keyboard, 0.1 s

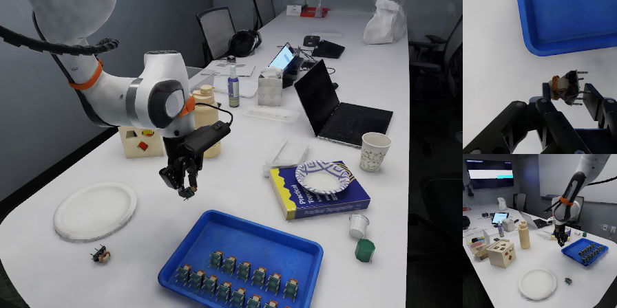R -131 515 605, 4 100 -6, -56 -3 -83, 40. Camera 641, -2 56 83, 100 4 0

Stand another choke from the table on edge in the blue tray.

> d7 f6 s12 k3 q2 l5 x40
